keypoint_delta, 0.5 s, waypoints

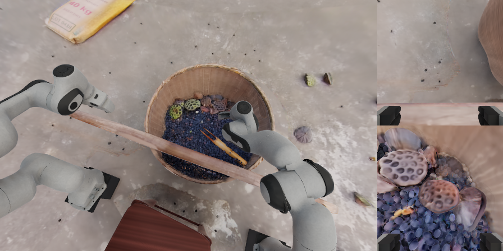R 286 1036 511, 7 95 29, 100 -7 1, 78. L -440 796 443, -1 100 2, 94 1 -34, 78. Camera 1310, 0 92 40, 100 0 0

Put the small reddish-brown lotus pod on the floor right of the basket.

R497548524505502504513496499
